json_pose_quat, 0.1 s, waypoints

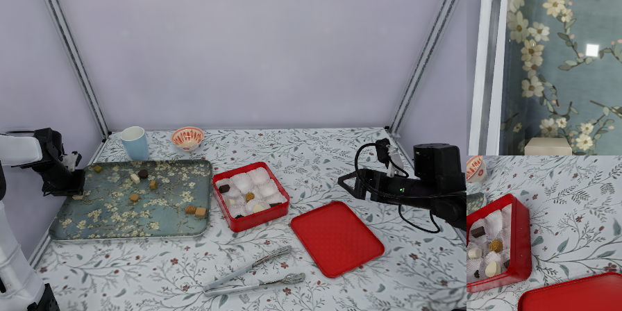R 315 -259 160, 67 53 -52, 29 -83 -48, 92. L 398 533 30, 31 10 -94, 14 -99 -6, 26. Camera -160 14 667, 75 4 -66, 3 -100 -3
{"right": {"position": [0.315, -0.259, 0.160], "rotation": [0.291, -0.870, -0.032, -0.397], "gripper": 0.092}, "left": {"position": [0.398, 0.533, 0.030], "rotation": [0.038, -0.984, -0.063, -0.161], "gripper": 0.026}}

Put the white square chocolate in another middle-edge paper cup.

{"right": {"position": [0.315, -0.259, 0.161], "rotation": [0.290, -0.870, -0.034, -0.398]}, "left": {"position": [0.398, 0.533, 0.035], "rotation": [0.042, -0.984, -0.062, -0.161], "gripper": 0.025}}
